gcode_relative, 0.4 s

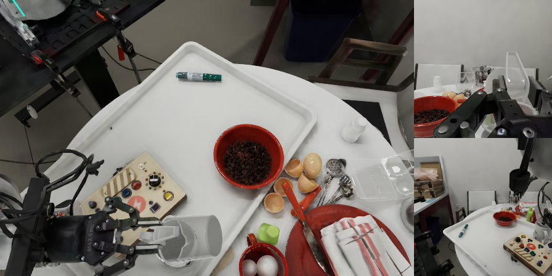R 672 -228 189, 74 66 15, 67 -74 -1, 27. Camera 782 -222 659, -31 34 -89, 75 66 -1

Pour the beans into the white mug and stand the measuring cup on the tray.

G91 G1 X1.1 Y2.4 Z2.9 A-0.5 B0.1 C0.2 S0.1
